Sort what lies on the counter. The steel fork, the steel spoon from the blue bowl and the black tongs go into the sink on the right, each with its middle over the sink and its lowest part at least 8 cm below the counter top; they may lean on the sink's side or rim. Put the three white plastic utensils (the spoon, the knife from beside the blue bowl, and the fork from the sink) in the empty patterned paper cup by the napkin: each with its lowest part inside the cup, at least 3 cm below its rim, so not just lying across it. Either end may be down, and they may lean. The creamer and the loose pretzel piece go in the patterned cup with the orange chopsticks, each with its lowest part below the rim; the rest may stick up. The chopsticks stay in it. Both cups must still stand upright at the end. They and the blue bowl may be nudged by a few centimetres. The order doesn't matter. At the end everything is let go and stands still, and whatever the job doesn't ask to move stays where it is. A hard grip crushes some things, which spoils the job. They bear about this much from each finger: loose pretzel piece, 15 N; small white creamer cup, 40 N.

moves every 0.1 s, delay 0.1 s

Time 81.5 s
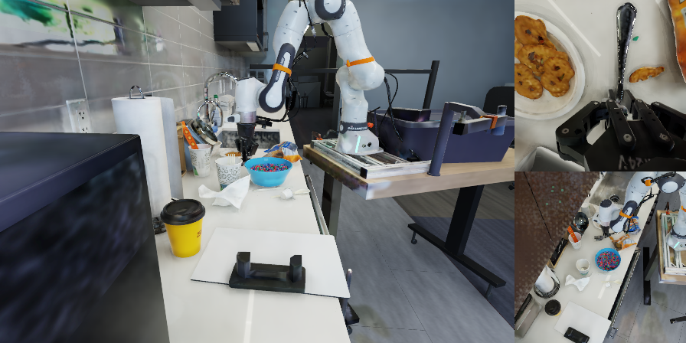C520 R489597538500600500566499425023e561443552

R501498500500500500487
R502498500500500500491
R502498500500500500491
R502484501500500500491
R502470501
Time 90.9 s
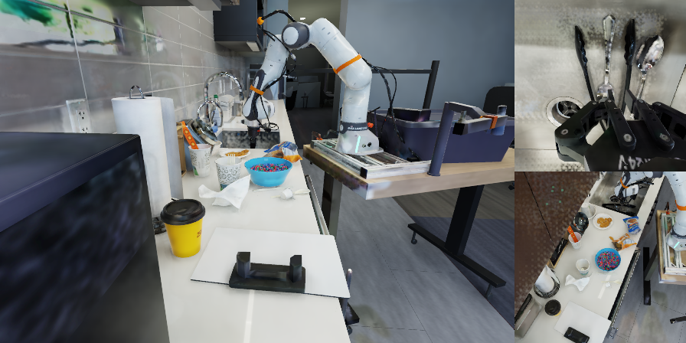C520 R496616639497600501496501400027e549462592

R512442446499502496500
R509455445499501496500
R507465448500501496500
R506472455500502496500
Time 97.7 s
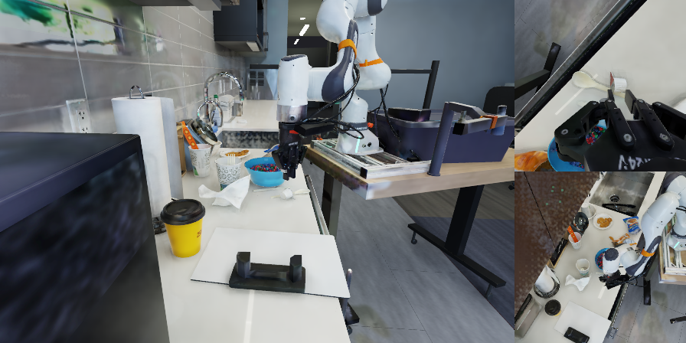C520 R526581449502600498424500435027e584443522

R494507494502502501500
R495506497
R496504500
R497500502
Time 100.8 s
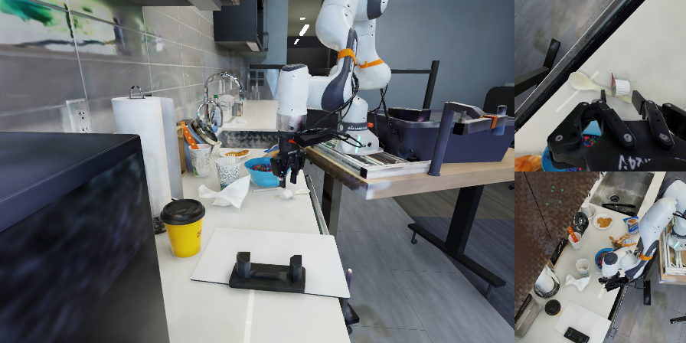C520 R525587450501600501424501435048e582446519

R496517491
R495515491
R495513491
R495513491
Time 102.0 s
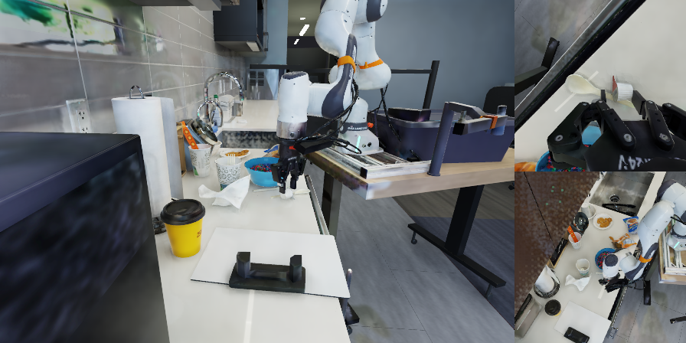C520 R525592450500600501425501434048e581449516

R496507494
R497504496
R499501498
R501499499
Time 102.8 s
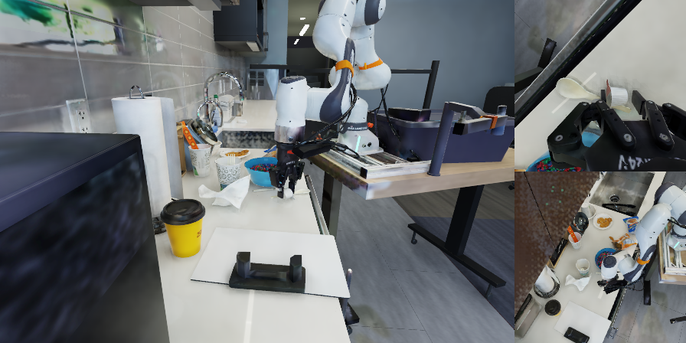C520 R523595447500600500426500433048e579451515

R502498502
R501498502
R501498502
R501498502
R501498502500500500460
R501497502500500500460
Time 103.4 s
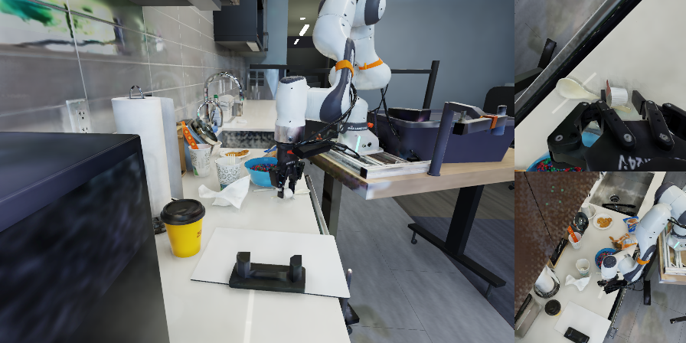C520 R524595447500600500425500433047e579451515

R501497502500500500460
R501497502500500500465
R502498502500500499473
R502498502500500499473
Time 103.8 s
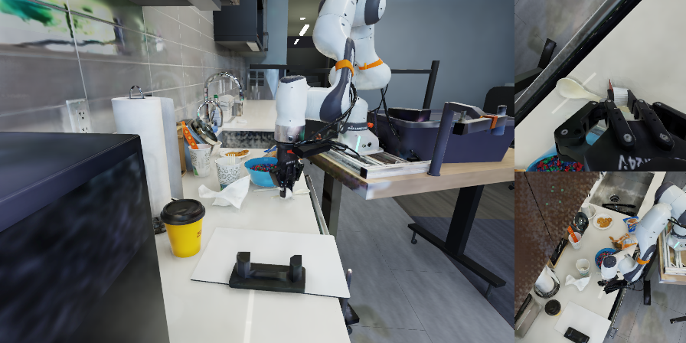C520 R523594447500600500425500433027e580451515

R501484502500499500473
R501470502
R499458505501498500490
R497451510502496499490
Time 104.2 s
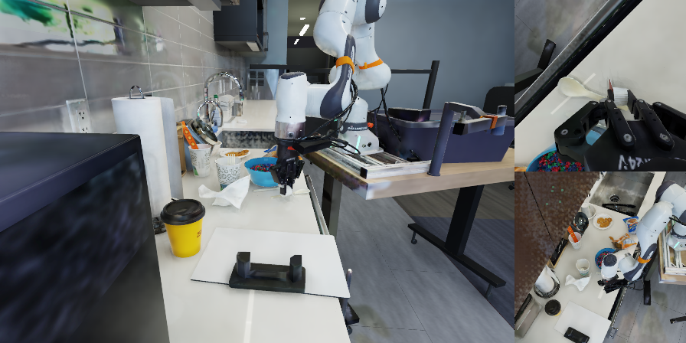C520 R524590447500600498426499433027e581449517

R491453518502495500490
R485457525502494500490
R478467532502493501490
R472474536503492501490
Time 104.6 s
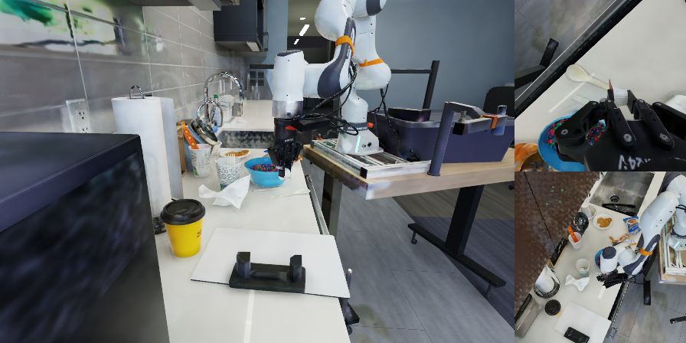C520 R522578448501600497428499430027e583443523

R469480538503492501490
R467483538503491501490
R466485537503491501490
R466486537503491501490
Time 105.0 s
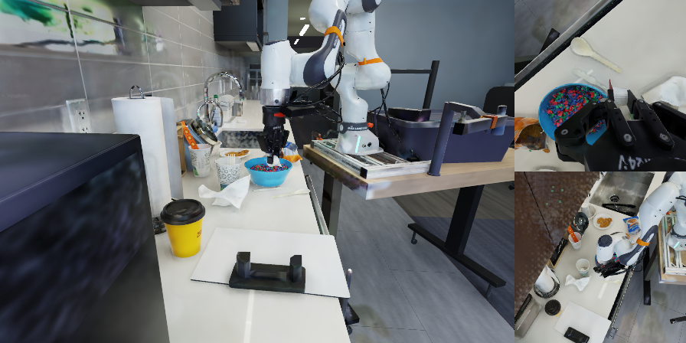C520 R512570459501600497434498425027e583439530

R466486536503491501490
R465487536503491501490
R465487535503492501490
R463487534504492500490
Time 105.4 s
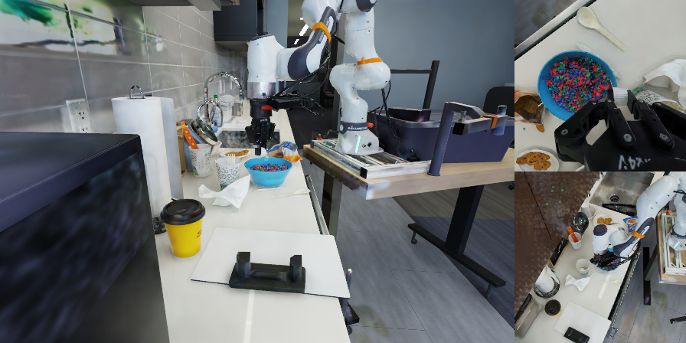C520 R502566469500600497441498420027e581437534

R462487533504492500490
R460487531503492500490
R458487530503494501490
R458487529503495500490
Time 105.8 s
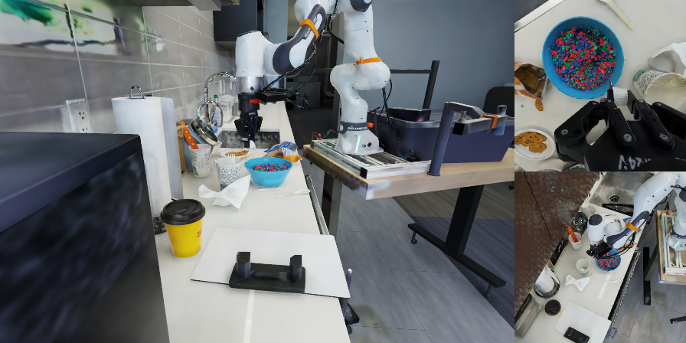C520 R493562479500600497447498416027e579437538

R457488528503497500490
R455489526503498500490
R453491523503499500490
R451494521503499500490
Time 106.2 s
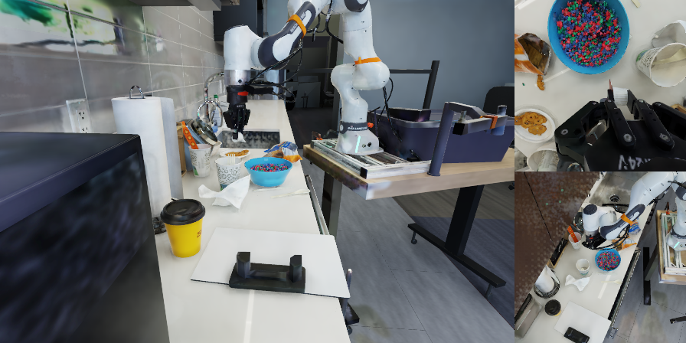C520 R482557489500600497449497414027e576437540

R449497518503499499490
R447498516503499499490
R445500514
R445501512
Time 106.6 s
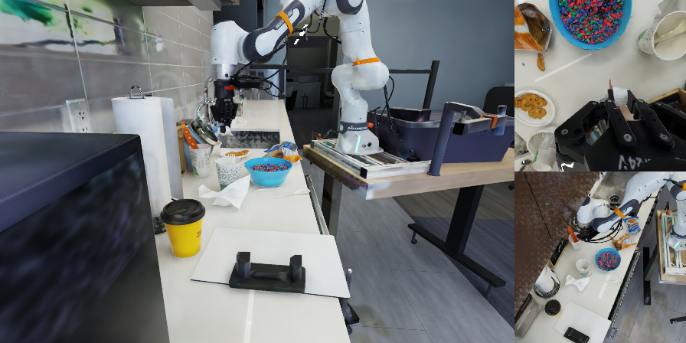C520 R470553496499600498450498413027e572439541

R457504507
R459507505
R463509504
R464509504
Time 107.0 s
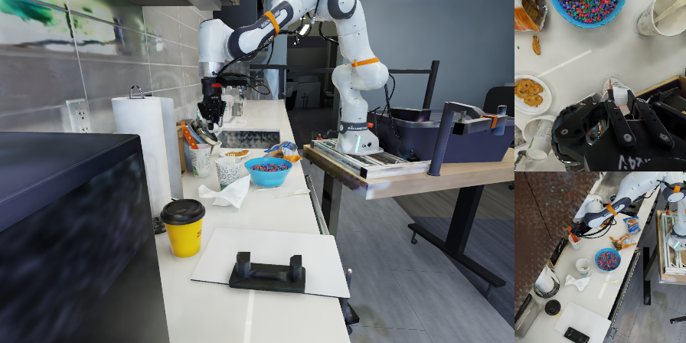C520 R460552499499600498450498413027e566444540

R469509503
R474513502
R479516501
R482518500
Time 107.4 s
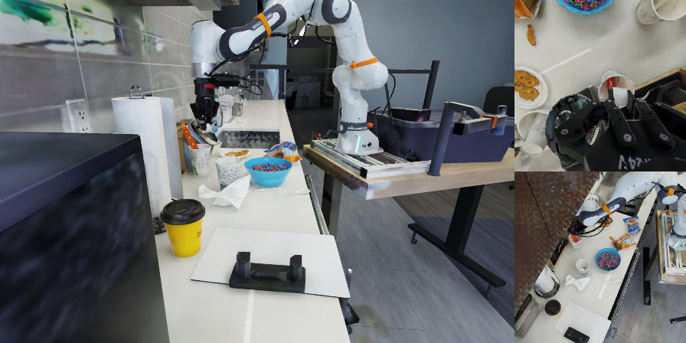C520 R454553501499600498450498413027e562447539

R484518500
R485517500
R485516500
R485515500
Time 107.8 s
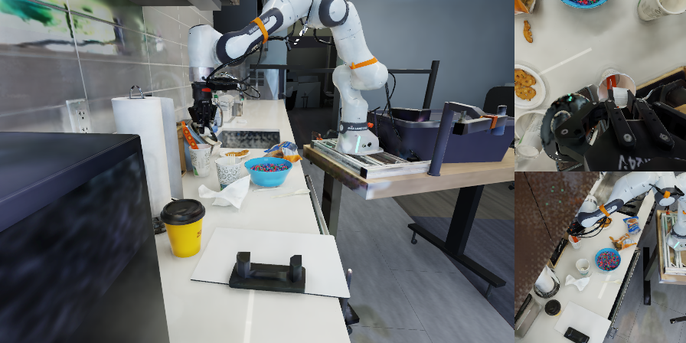C520 R452556501500600499450499413026e560450538

R486514500
R487512499
R488510499
R488508498
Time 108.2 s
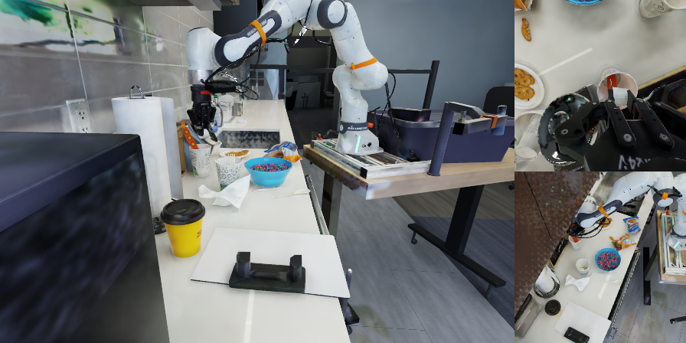C520 R451558501500600499450499413026e558451538

R489507498
R489507499
R491507499
R493505500
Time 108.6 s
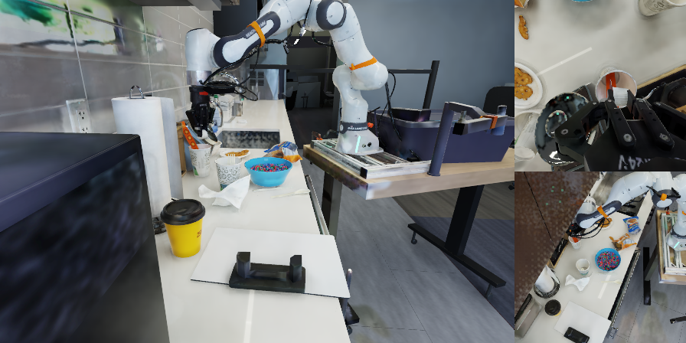C520 R449559501500600499450499413026e557452537

R496502500
hold
R501497500
R502497501
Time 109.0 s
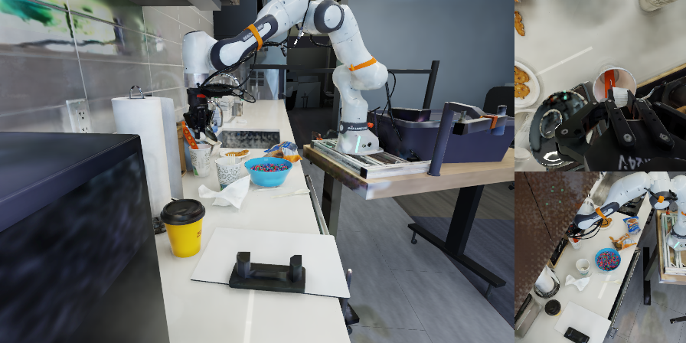C520 R448561501500600500450500413026e556455537

R502498501
R503499501
R503499501
R503499501
R503499501
R503499501
R503499500
R502512500
R502522500
R501523500
R497527498
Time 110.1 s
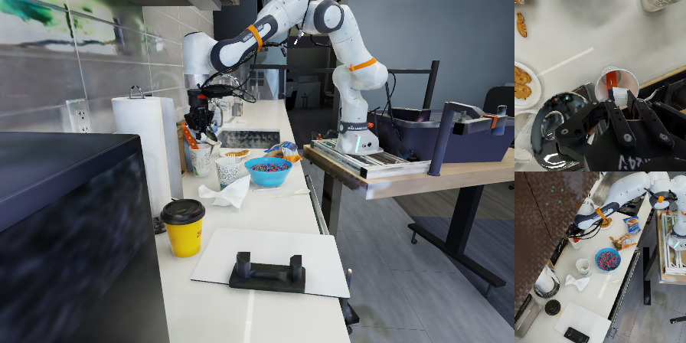C520 R449562502502600500450501413026e555455536

R494527496
R493526495
R493523495
R493520494499500503490
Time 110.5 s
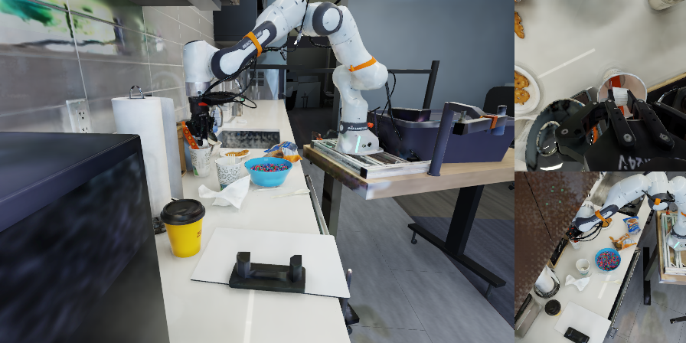C520 R450568502503600501450502414026e554457536

R493517494498500503490
R493516494498500503490
R494515494
R494515494
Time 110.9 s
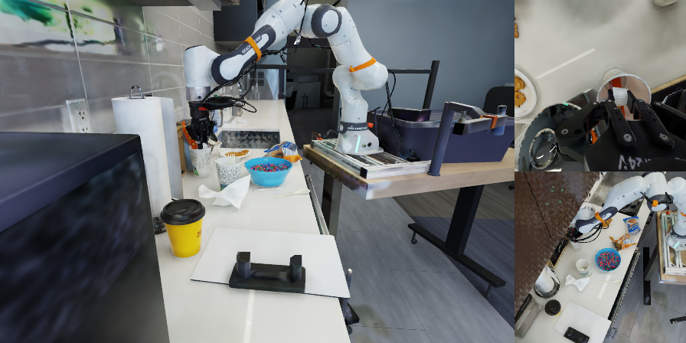C520 R449572502502600501449502414026e553458535

R494515494
R494513494
R494511494
R494509494
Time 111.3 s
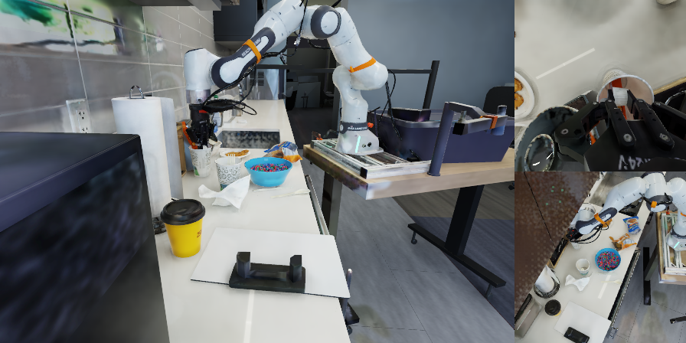C520 R449574502502600501449502414026e553459535

R494507494
R495506495
R497504497
R498502499
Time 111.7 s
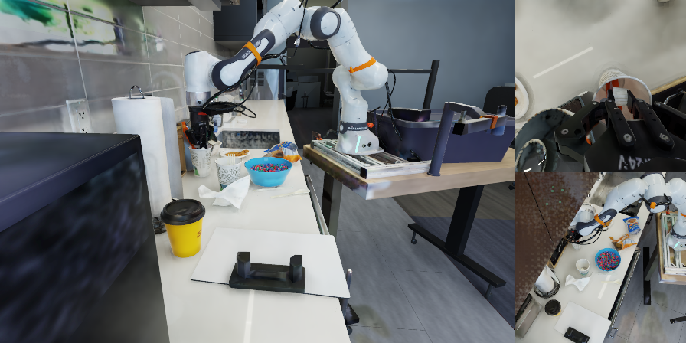C520 R448576501500600500449500414026e552460534

hold
hold
hold
hold
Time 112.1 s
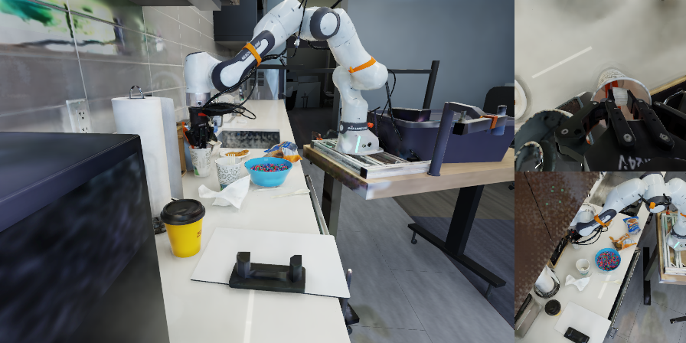C520 R448576501500600500449500414026e552460534

hold
hold
R500498500500499500514
R500498500500500500511
R500498500500500500511
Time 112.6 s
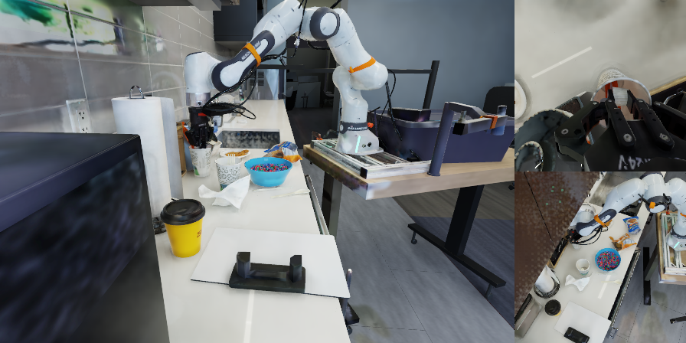C520 R448576501500600500450500414026e552460534

hold
hold
hold
hold
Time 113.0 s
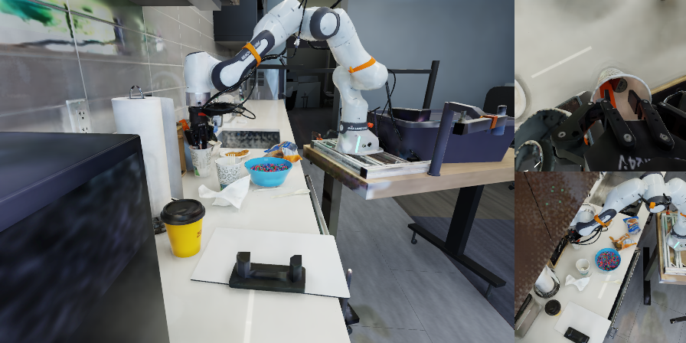C520 R448576501500600500450499414037e552460534

hold
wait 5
R501486501
R501472501
R506462505501498499500
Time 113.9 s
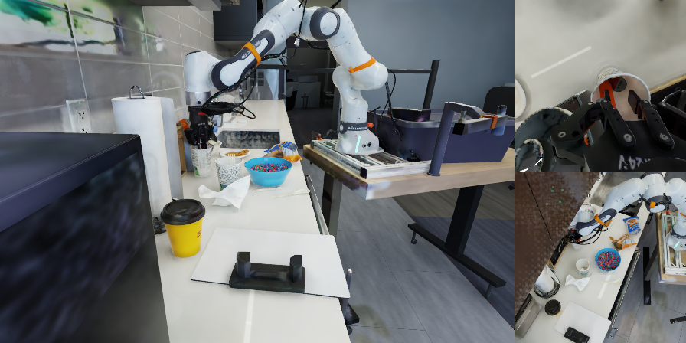C520 R447575501499600499450499414037e552459535

R512457511501497498500
R522468521502496498500
R532481531502496499500
R541495537503496499500
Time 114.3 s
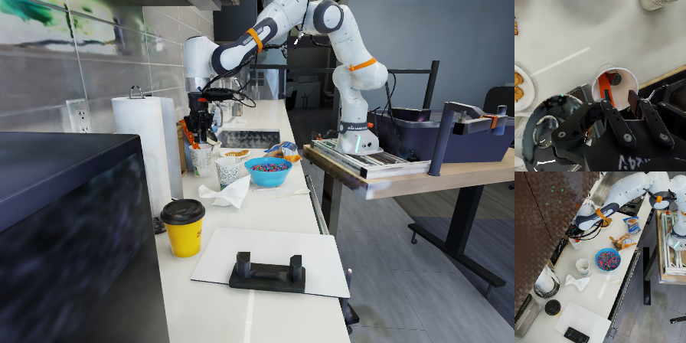C520 R449563501499600497451497413037e556454537

R545503540503496499500
R545507538503495501500
R545508537503495501500
R545509536502495502500
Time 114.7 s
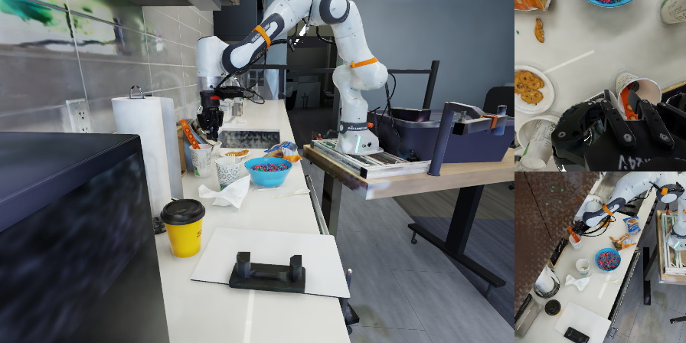C520 R459564511502600498454499411037e562446541

R545509535502495502500
R545510534502496502500
R545510533502497502500
R545510532502497502500
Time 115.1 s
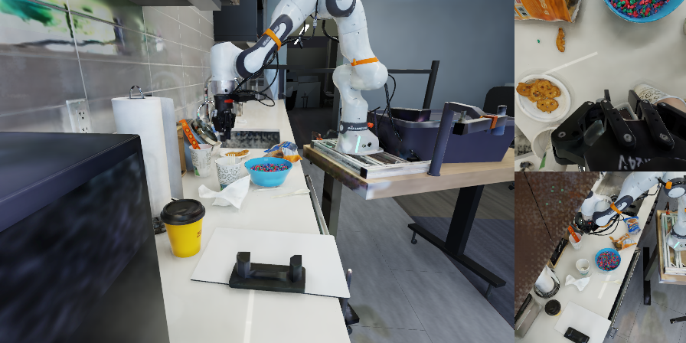C520 R471567519502600498457499410037e568440546

R545510531502498502500
R544511530502498502500
R544511530502498502500
R543512529502498503500
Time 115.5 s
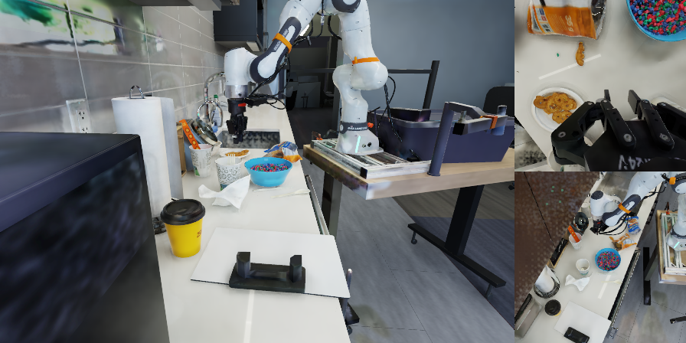C520 R482571525503600499457500410037e573436549

R542512529501498503500
R531507522501498503500
R527507519
R523508516
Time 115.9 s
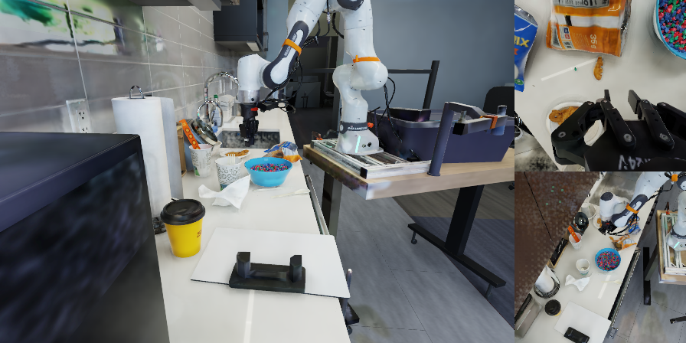C520 R494576532502600499457500410037e578433552

R522509515
R517507513
R511508511
R506508509
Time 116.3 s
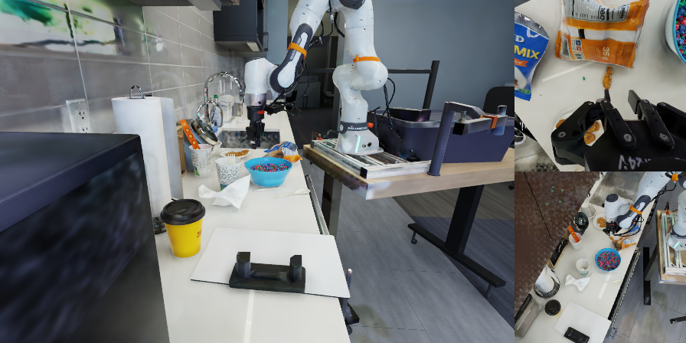C520 R500579535502600499457500410037e580432553

R503509507
R502510506
R501511506
R500513505
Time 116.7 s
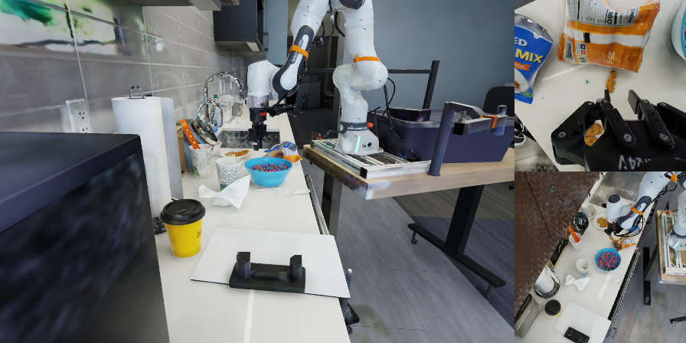C520 R502581536501600499458500409037e580432553

R499515504
R499514504
R498512503
R498509502
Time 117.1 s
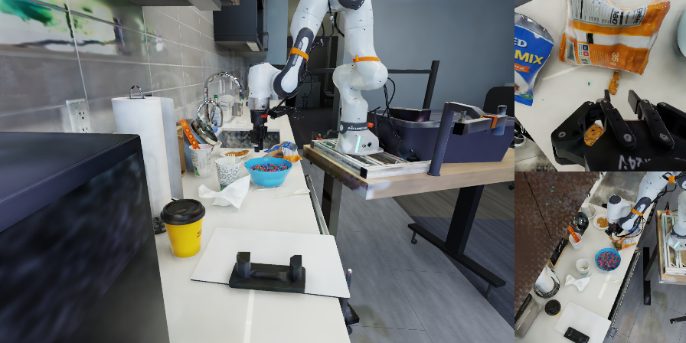C520 R503583537501600500458500409037e579432553

R497507501
R497506501
R497505501
R497505501
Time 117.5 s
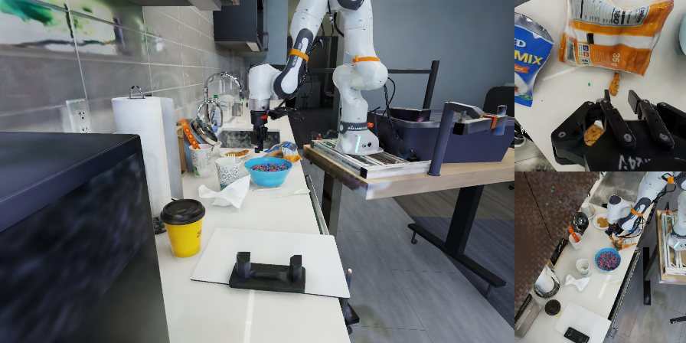C520 R503584537501600500458500409037e578433552

R498505501
R499504501
R499502501
hold
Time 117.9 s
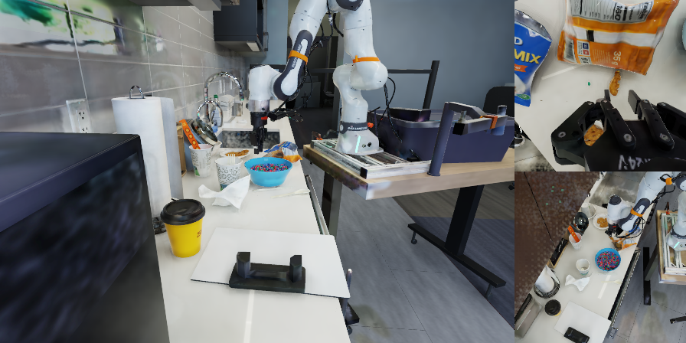C520 R503585537500600500459500409037e577433552

hold
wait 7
R499509498
R499517498
R499520499
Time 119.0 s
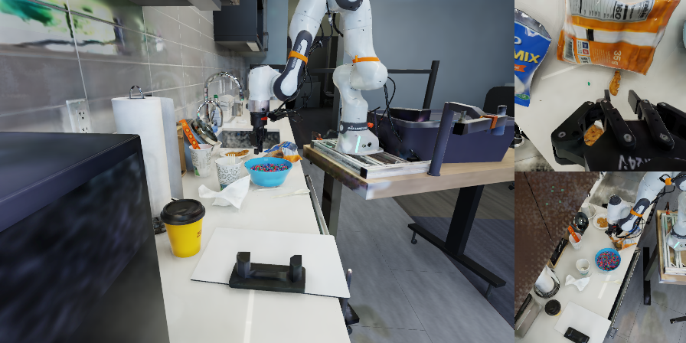C520 R502586537500600499459499409037e577434551

R499524500
R498523501
R497521501
R497518501
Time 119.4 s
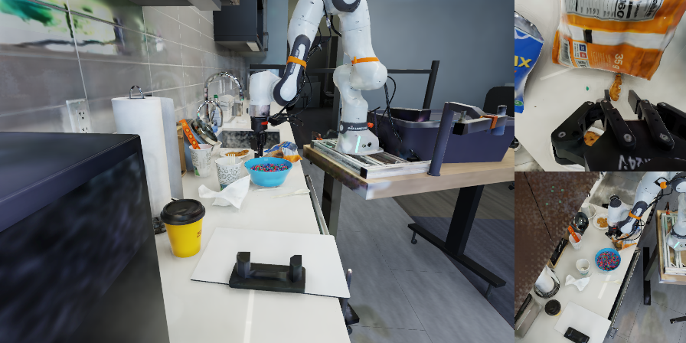C520 R503591537500600499459499409037e573436550

R497516501
R497513500
R497511500
R498510500
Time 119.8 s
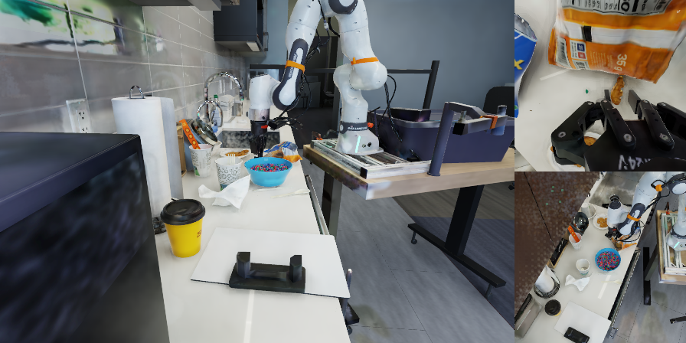C520 R503594537500600499459499409037e571438548

R498509500
R498509501
R498509501
R498509501
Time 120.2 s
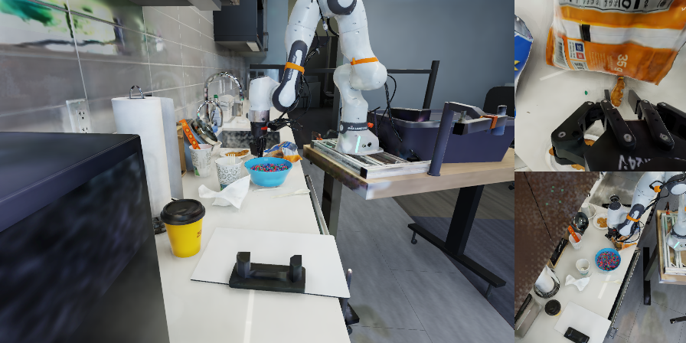C520 R503595537500600499459499409037e569439548

R498507500
R498506500
R498505500
R498505500
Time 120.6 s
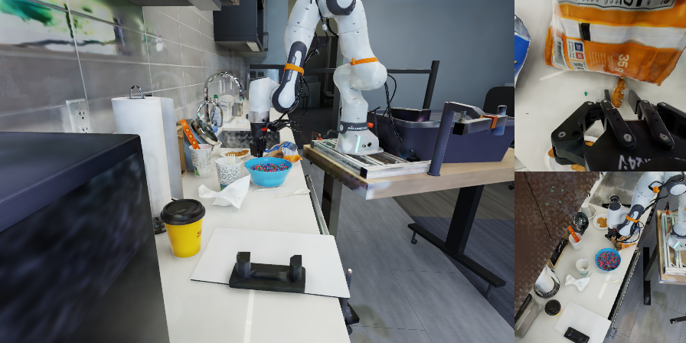C520 R503596537500600500459499409037e569439548

R498505501
R499504501
R499503501
hold
hold
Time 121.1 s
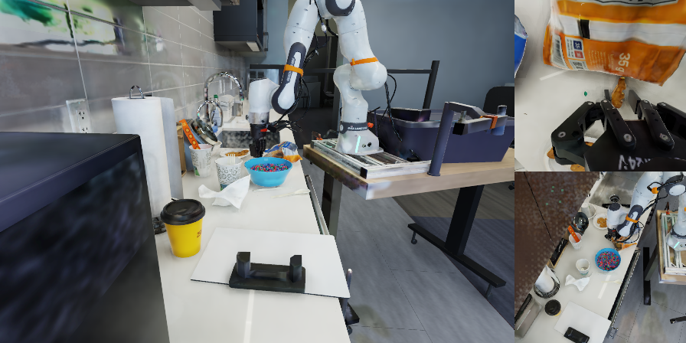C520 R502597537500600500459500409037e568440547

hold
hold
R500499500500500499481
R500498500500500499481
R501498500500500499484
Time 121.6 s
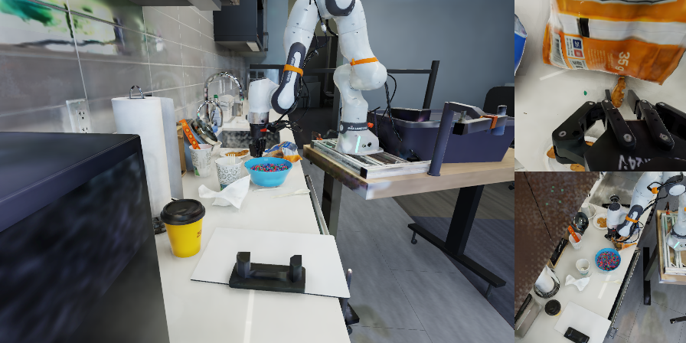C520 R502597537500600500459500409029e568440547

R503496500500500499494
R504496500
R504496500
R501483499
R499470499
R491460497501497499500
